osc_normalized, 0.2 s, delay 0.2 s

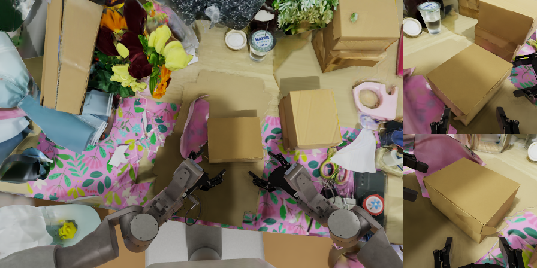R 296 -168 38, 65 59 -48, 67 -74 0, 69. L 302 -27 83, 60 -65 -47, -73 -69 2, 69. Camera 160 4 973, 24 -1 -97, -5 -100 0

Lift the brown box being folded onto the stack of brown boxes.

[0.000, 0.001, 0.003, 0.000, 0.000, 0.000, -0.99, 0.009, 0.005, -0.064, 0.001, -0.019, -0.009, -1.00]
